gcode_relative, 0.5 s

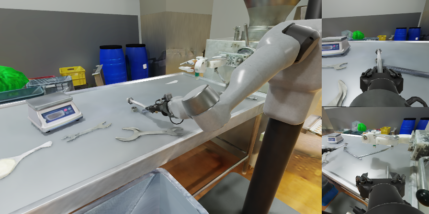R 294 -437 270, 74 34 -58, 41 -91 -1, 89. L 605 360 77, 94 5 -33, 5 -100 0, 20. Camera -189 867 506, 72 -56 -41, -61 -79 -1

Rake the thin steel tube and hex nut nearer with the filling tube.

T2 G91 G1 X47.5 Y51.2 Z-0.6 A-0.2 B1.0 C-3.0 S0.0
